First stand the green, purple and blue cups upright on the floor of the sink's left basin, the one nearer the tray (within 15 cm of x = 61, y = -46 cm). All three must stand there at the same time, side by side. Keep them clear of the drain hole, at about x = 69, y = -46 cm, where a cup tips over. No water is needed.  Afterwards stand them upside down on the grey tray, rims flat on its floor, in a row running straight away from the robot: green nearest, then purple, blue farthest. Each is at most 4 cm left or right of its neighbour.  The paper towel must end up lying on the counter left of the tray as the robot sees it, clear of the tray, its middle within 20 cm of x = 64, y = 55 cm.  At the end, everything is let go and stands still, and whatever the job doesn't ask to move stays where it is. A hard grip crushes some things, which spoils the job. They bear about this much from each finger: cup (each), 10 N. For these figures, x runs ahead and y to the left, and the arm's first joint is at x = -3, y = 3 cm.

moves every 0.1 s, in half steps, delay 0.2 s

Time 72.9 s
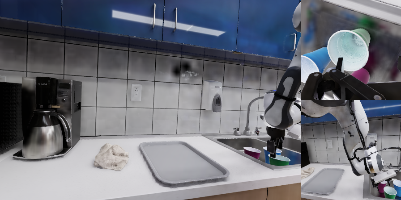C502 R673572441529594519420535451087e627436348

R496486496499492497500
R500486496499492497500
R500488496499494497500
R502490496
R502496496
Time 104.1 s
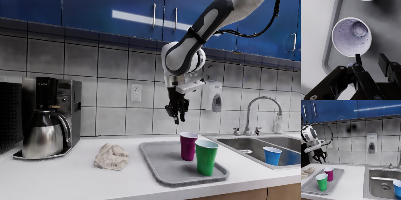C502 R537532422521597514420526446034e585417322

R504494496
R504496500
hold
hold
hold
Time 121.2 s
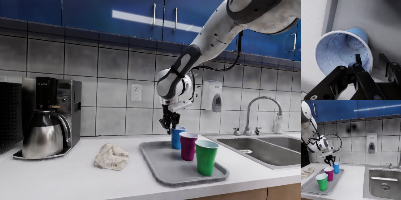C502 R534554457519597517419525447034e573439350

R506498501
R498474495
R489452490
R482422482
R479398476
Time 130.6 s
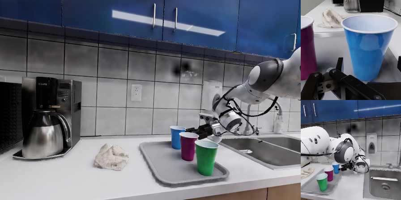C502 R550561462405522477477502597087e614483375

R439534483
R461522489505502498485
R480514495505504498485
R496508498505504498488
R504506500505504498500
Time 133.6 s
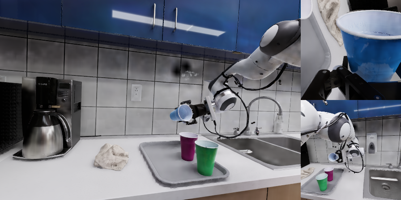C502 R538528458405523479477403498072e617457367

R508514511649462533500
R510514512651462534500
R509514513653462534500
R511514514653462534500
R511512514655462535500
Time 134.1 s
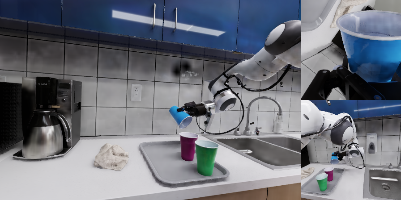C502 R538528458405523479502436423072e620458367

R512512515611472525500
R512512515566484515500
R512512517532492507500
R512512517517496502500
R512514517509498500500
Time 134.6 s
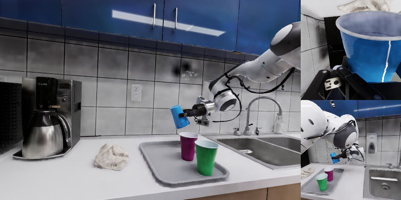C502 R538528457405523479521496402072e623460367

R512512517506498501500
R512510517
R508506515
R505502512
R502498505
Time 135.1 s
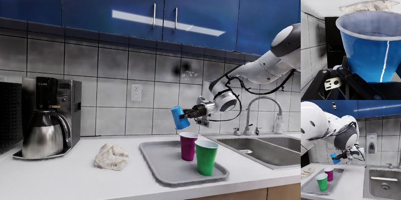C502 R539530458405524479522500402072e624461367

R498496499
R498494495
R499494493
R499496493
R500498496
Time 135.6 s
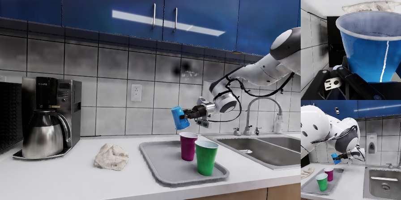C502 R540530460405523479522501402072e624463368

hold
hold
hold
hold
R487528495498500499500
R473554495498500504500
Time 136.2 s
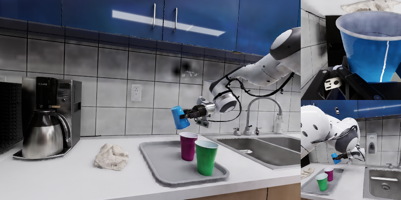C502 R539529459405522478522500403072e624464368

R471558495
R463576497499502506500
R460588504501504507500
R464582509504504506500
R461586511504504509500
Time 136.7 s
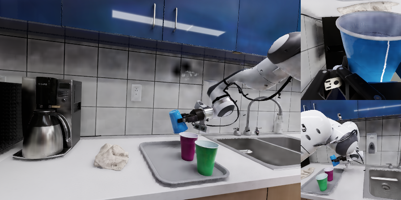C502 R534539456405519476524497403072e623470370

R460590513504504509500
R465576516505504507500
R486564520504506504500
R506552523505506503500
R525538526506504501500
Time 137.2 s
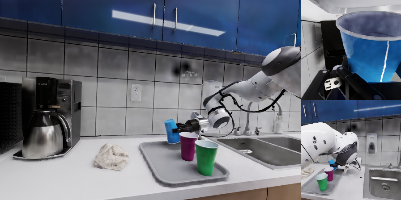C502 R529550455404514476524497403072e622478373

R537528525507504499500
R527518518506502501515
R517510511505500503515
R506506505505500503512
R504506502
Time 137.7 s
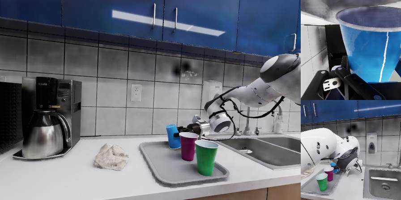C502 R533554458404515478522498402086e622483374

R502506501
R502506501
R502506501
R502506501
hold
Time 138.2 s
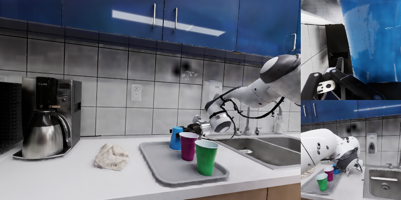C502 R533555459403514478522499402088e622484374

hold
hold
R528494507
R556492513
R579480517
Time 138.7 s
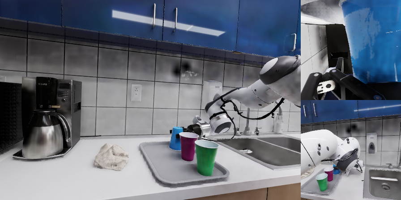C502 R534555459403514478522500402088e622484374

R587474519
R578470519
R549478514
R543458513
R546438512494500499500
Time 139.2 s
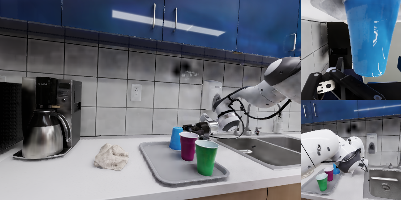C502 R549551462403514479522502402088e626485373

R534446508495500497500
R524460505495500497500
R509476500495500497500
R497486496495500497500
R495490497
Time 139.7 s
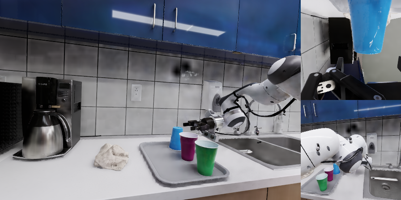C502 R555544464403513479522502402088e628484372

R495492497
R495492497
R497494496
R499496497
hold
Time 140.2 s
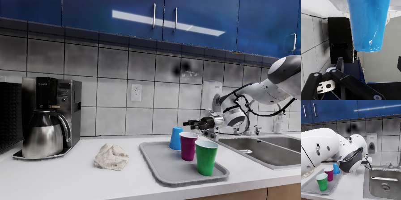C502 R554544464403513478522500403088e628483372

hold
hold
hold
hold
hold
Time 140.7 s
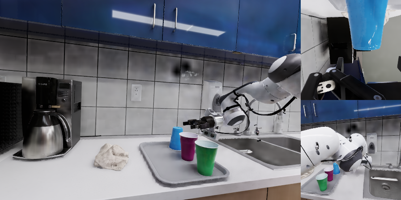C502 R554543463403514478523499403088e628482371

hold
hold
hold
hold
hold
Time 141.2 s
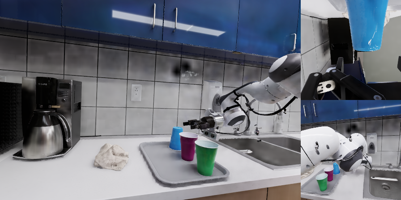C502 R554543463403514478522499402088e629480371

R505498476494500495500
R512496450487500491500
R518492424479502485500
R525488405471502481500
R524488416473502482500
R524488412472502479500
R522492408471504478500
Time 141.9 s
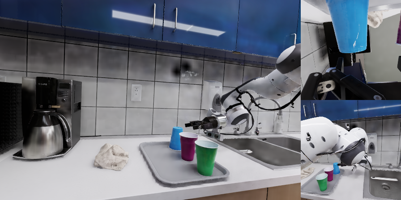C502 R557542452404518476522487403088e633470366

R516494423476504481500
R513496448443512476500
R508494475410522470500
R504494493383532466500
R498492504372536465500
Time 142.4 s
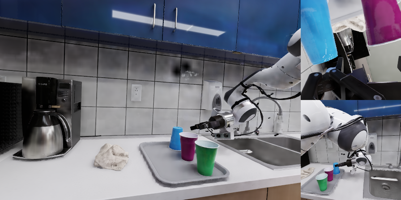C502 R560542440406524474512453413088e634458361

R494492508368536465500
R491490509365536466500
R492486507364534467500
R493484505362534466500
R495482506361534468500
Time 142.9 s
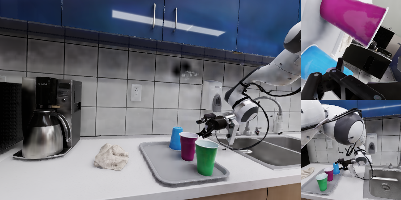C502 R560544441406525476483407469088e631455361

R495480506361536468500
R494480508361536468500
R494480508361536468500
R492480507361534468500
R492480507361534468500
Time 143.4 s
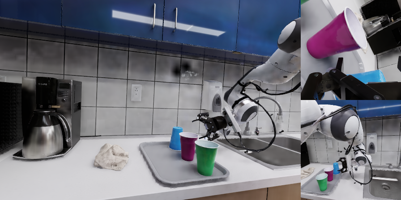C502 R561544441406525476465423554088e627453362

R496504489391526476500
R499524475420520485500
R498522477452512494500
R498526472463510497500
R498526477470508498500
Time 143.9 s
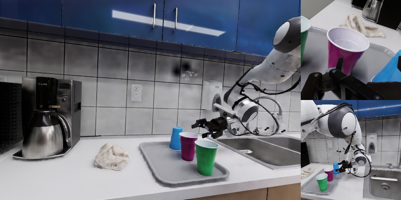C502 R562548437407526475469476592088e624453362

R496526480472508497500
R496522487477508497500
R493520492480508499500
R492516498483508498500
R490514502485508499500
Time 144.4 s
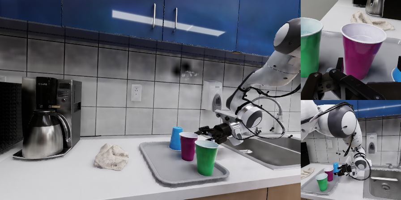C502 R563554431407524474471490595088e625453362

R491514504485506499500
R490514506485506499500
R490514506487506498500
R490514506487506498500
R490512511489506499500
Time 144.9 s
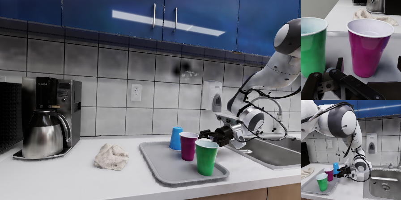C502 R564557428407524474472496596088e625453362

R488506514491506500500
R489504517493504501500
R488502519495504502500
R488502519495504502500
R488502519495504502500
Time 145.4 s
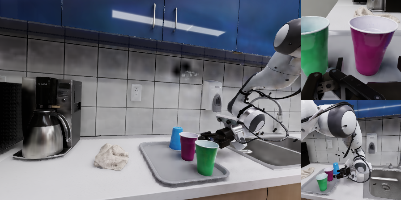C502 R564558427406524474473498596088e625453362

R489502517
R493502514
R496500512
R501500507
R503498504
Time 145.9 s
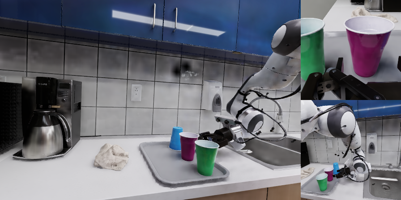C502 R562558429406524475475500597088e624454363

R504496500
R503496499
R502494496
R500494496
R500496496
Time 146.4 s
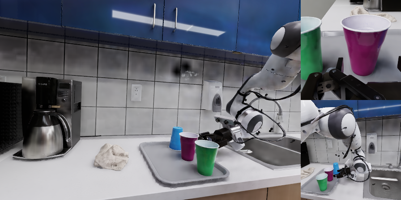C502 R563558429406523475475500597088e624454364

hold
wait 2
R478514491
R452530485
R450532484
R432542479
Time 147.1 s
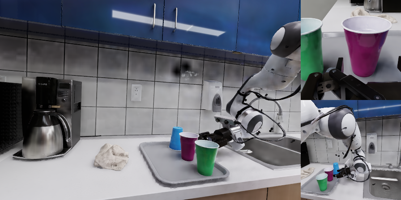C502 R560559428406522474474501597088e623455364

R421550478
R423544479504502496500
R428538479506502496500
R451524486506502496485
R472516493506502496485
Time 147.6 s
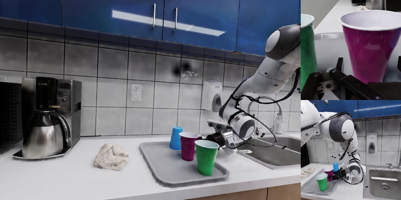C502 R549565425406521473473502596088e620457366

R488510496506504496488
R495508497506504496500
R495508497506504496500
R495508497506504496500
R496504496505502498500
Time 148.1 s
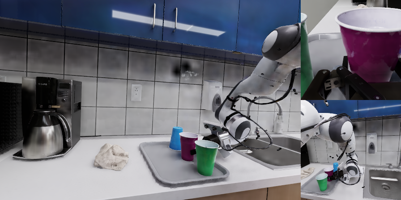C502 R546566425406522474473502596072e618458367

R496500496
R499496497
R503494499
R504494500
R504464500
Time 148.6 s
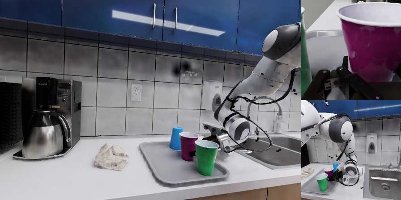C502 R545567424406523475474500597072e619456366

R503438499
R501404498
R500380496
R499364493510496503500
R501358489523490507500
